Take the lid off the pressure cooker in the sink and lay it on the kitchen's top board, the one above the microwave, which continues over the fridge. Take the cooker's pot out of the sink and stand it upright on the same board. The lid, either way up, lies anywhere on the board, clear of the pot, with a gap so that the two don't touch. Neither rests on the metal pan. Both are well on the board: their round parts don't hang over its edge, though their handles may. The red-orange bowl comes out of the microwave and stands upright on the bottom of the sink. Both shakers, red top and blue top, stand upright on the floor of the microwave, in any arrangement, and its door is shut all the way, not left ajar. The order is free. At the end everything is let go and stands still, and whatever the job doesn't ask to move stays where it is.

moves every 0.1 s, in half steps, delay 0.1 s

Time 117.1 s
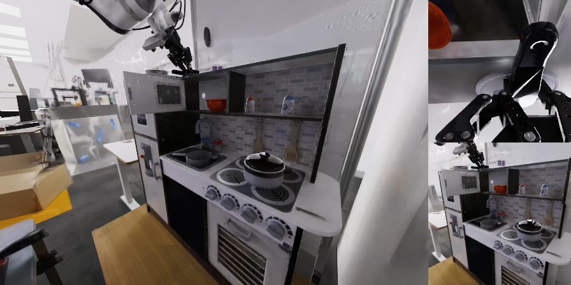C516 R472467435538578550424496565040e399421293

R499502498500498500521
R499500498500498500514
R489476486500498500505
R480454473
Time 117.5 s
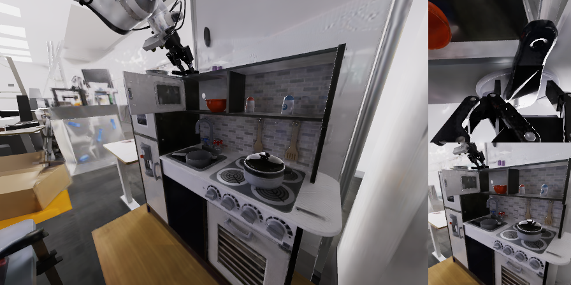C516 R472468435538578550424496565061e399421293

R484436442505498496500
R491426414511496494500
R521450377522496489500
R547476350532496483500
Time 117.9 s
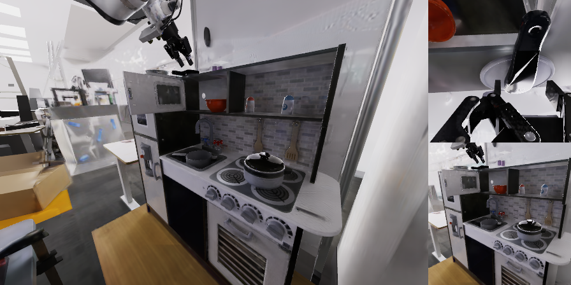C516 R471460432539576552424495564061e396419290

R557540340528500484493
R555590336522502486493
R531636364508504491493
R514658392499506496500
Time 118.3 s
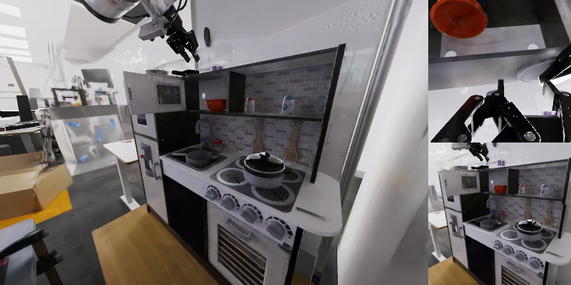C516 R482462412543564563423489563054e389414278

R502666416493508500500
R501666432491508502500
R507664440490508503495
R512666446491510504495
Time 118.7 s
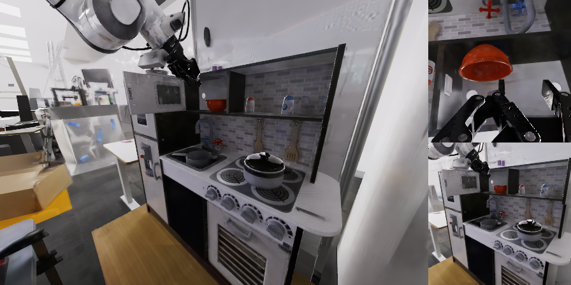C516 R483488401544568559425492566051e390414277

R514668449492510506494
R514668455495510506500
R508666461494510509500
R505666466494508509500
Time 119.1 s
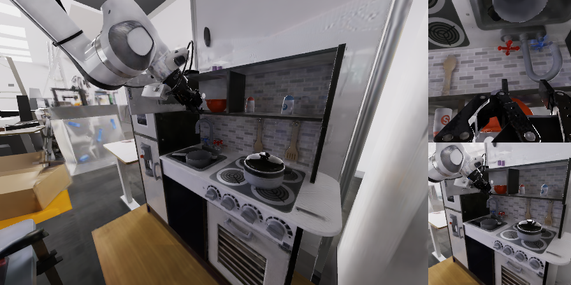C516 R487514392545573551429495570044e397417283

R498662467492512506494
R494658462491516504494
R486630465490518500493
R480600470492518499500
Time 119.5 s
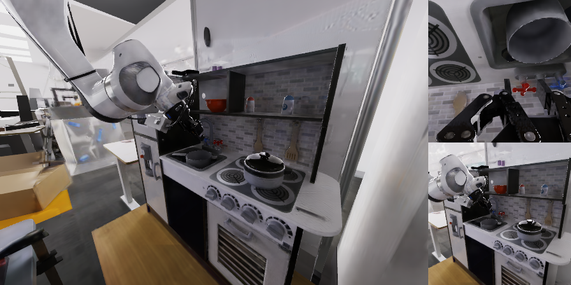C516 R487539386545578543433497574038e400423296

R485556484498512497500
R493522490502508496500
R501502492504506499500
R504494489506504501500
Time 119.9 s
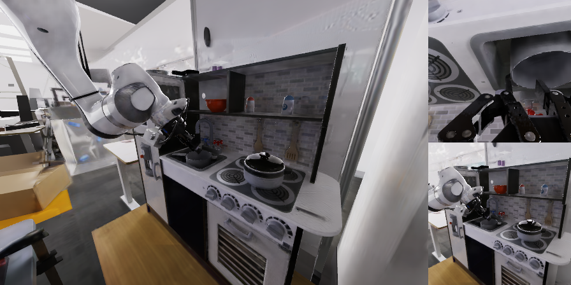C516 R484550384548580537437502577036e395428307

R501492492506504501500
R500492493506504501500
R497494492
R494498495
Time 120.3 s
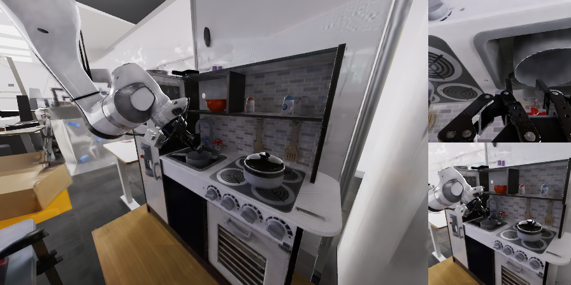C516 R486549383549579537438501578036e394428307

R490498497
R492498499
R493496500
R496496501
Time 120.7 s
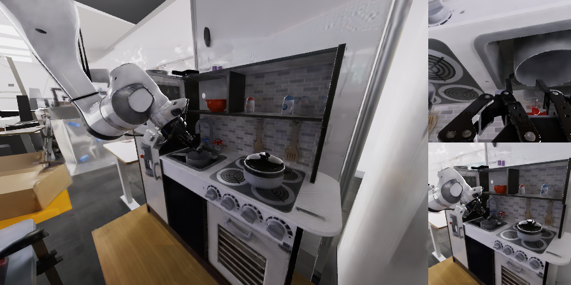C516 R485549383549579538439500579036e394428307

hold
hold
hold
hold
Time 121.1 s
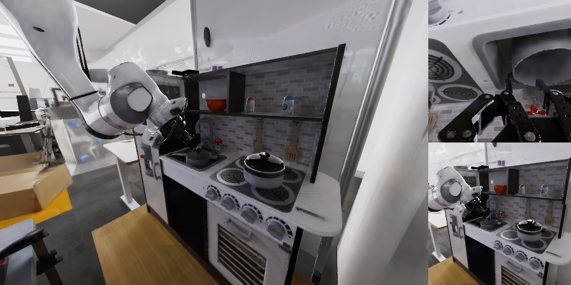C516 R485549383548579538439500579036e394428307

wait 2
R513520508
R525540516
R539562526
R552580536
R556578541
R551570542
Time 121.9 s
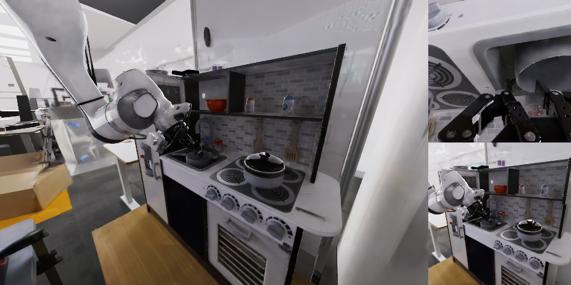C516 R487554384548580537439500579036e397431309

R544560542
R537552540
R530538533
R522528526
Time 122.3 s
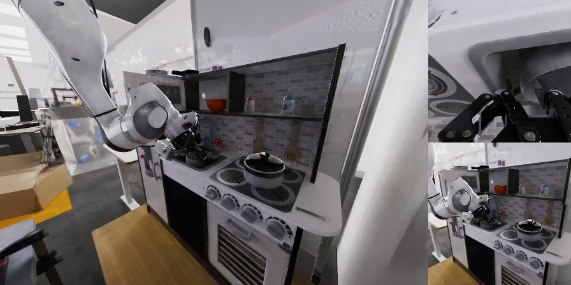C516 R492561387549580536439501579036e402437315

R516520521
R512516519
R509514516504498499464
R510514513503498500464
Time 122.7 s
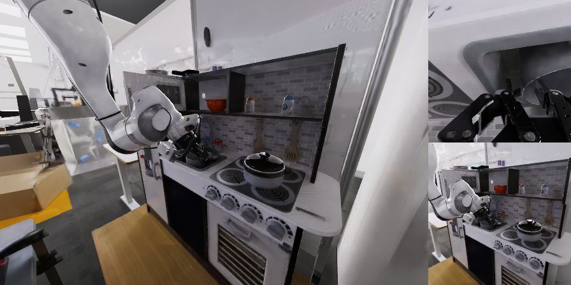C516 R493563388549579537439501579034e403439316

R506512508503498500467
R504508505500500500477
R501502502500500500487
R497498500500500500493
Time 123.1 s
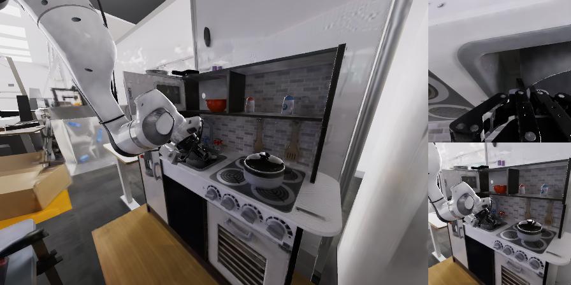C516 R495565389549579538439500579007e405441317

R496474498498500501493
R496450498498500501493
R495430496
R497414492
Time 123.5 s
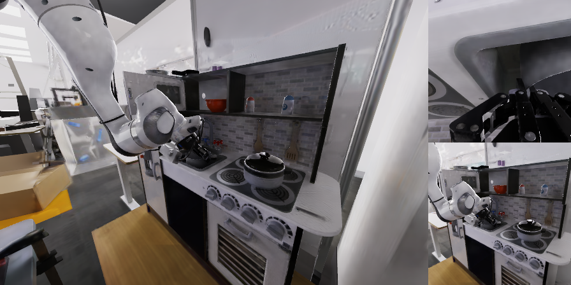C516 R495563391549578539438500578006e405440317

R494428489
R492450483
R490472480
R489486478
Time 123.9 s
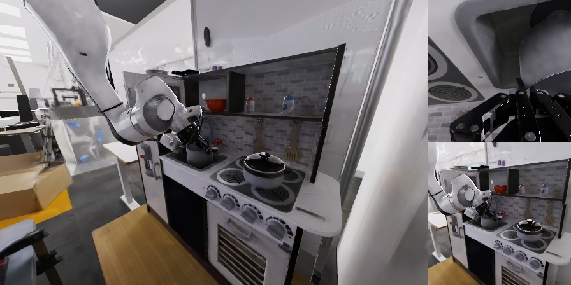C516 R496555392549578539438499579006e404436313

R489492478
R489492478
R490490483
R493488488
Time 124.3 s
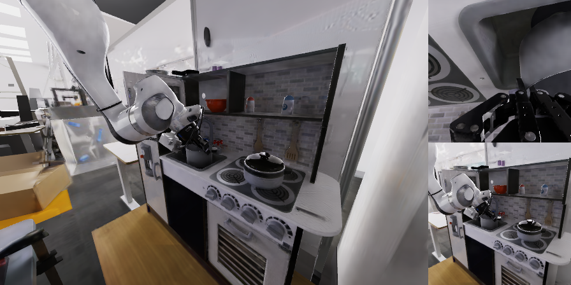C516 R495555391549579538439499579006e404435312

R494490492
R498494497
hold
R500504503
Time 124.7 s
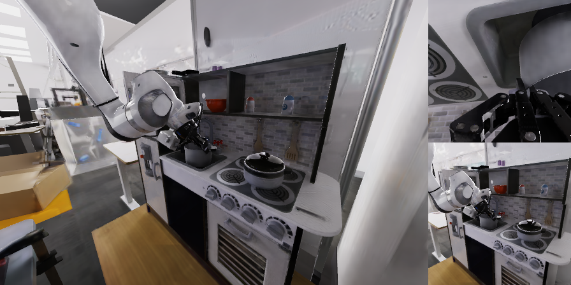C516 R494553389548579538439500579006e403433310

R501504504
R501504504
R501504504
R501504504
R502504503
R502504503
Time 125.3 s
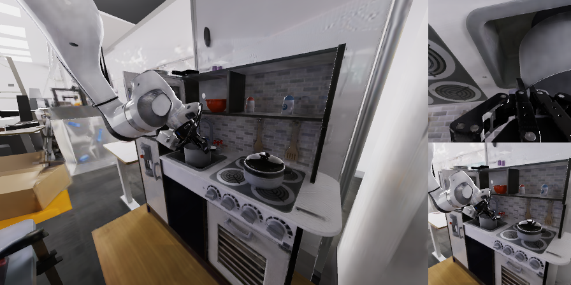C516 R494553389548579538438500579006e403433310

R504504502
R504504502
R505502504
R505500504
R505498504
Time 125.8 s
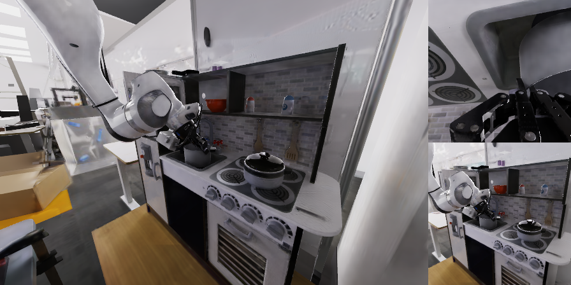C516 R494553389548580537438500579006e403433310

R504498505
R504498505
R504498505
R502498503
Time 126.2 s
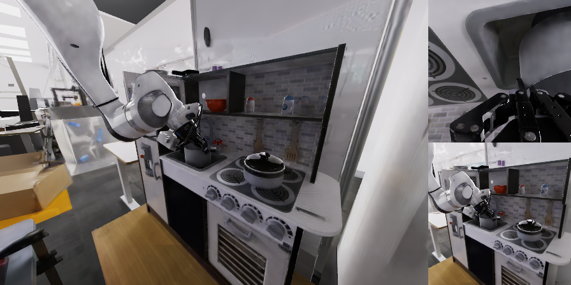C516 R494553389548579537439500579006e403433310

hold
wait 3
R507472492502496499493
R515444486502494499493
R514398465503490500493
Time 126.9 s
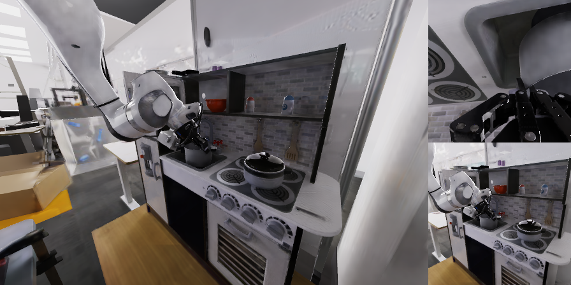C516 R495552390548579538438500579006e403433309

R508358444501488502493
R492332419500488503493
R473318400497490502493
R453318390494488502493
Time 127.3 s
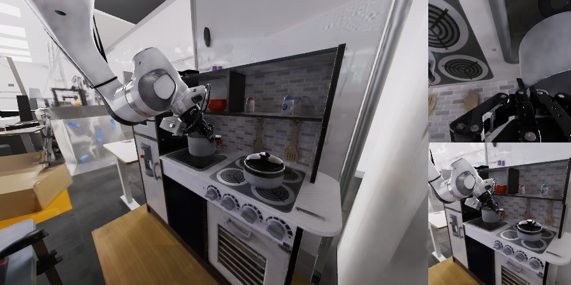C516 R500536386547578542436498577006e405425296

R442326389494488502493
R439332398493488500493
R445336409493488500493
R459334428493490500493
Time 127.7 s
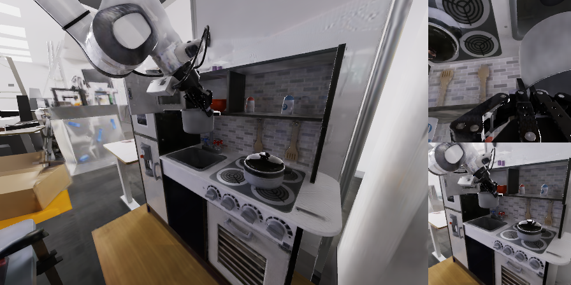C516 R497509374545578544433497574006e394415275

R474332442494490499493
R492330463496492501493
R510326480496492501493
R523326498496494501493
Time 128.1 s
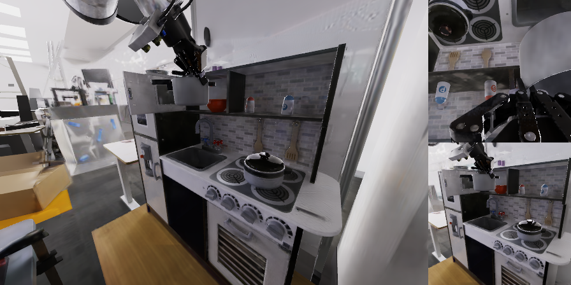C516 R494487368544578545430498572006e381411264

R532328509496494501493
R546338525496494501493
R560344537496494501493
R591382565496492501493
